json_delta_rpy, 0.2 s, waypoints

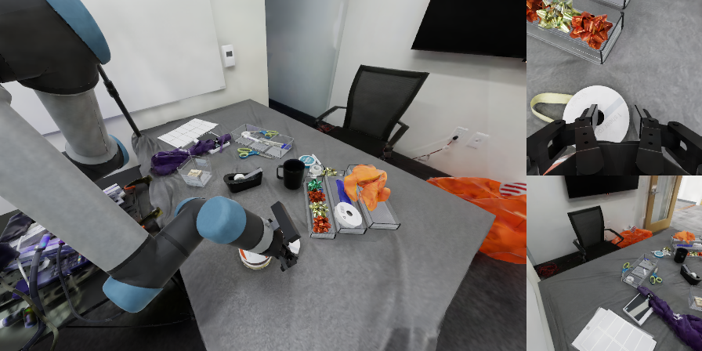R 485 -493 38, 51 -12 -85, -27 -96 -3, 42. Camera 311 -657 537, 40 62 -67, 81 -58 -6

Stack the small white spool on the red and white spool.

{"arm": {"position": {"x": 0.6, "y": -0.6, "z": -2.2}, "rotation": {"roll": 0.1, "pitch": 0.4, "yaw": 0.0}, "grip": 0.02}}
